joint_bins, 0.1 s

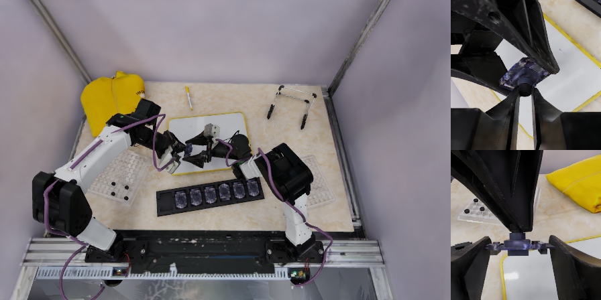R joints 33 120 52 78 -51 8, 326 74 146, 8 99 11, 100 -8 -1, 64. L joints -20 94 77 -55 41 118, 322 89 166, -2 -70 -72, -58 59 -56, 13. Camera -82 -48 931, 46 -2 -89, 0 -100 2

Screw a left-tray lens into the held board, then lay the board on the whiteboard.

127 128 129 128 127 129 87 128 127 127 129 128 127 0
